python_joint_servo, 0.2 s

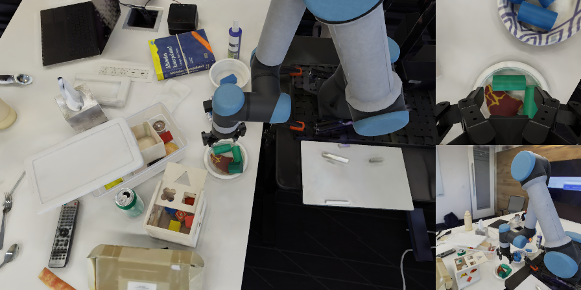R joints -178 -59 142 -176 -96 73, 366 121 80, 3 -11 -99, -94 -33 0, 69. Camera 353 583 964, 3 -45 -89, -100 -7 0
arm.servo_j([-3.103, -1.025, 2.487, -3.066, -1.675, 1.269])
arm.gripper.move(0.069)

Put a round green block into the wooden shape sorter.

arm.servo_j([-3.193, -0.961, 2.484, -3.098, -1.582, 1.181])
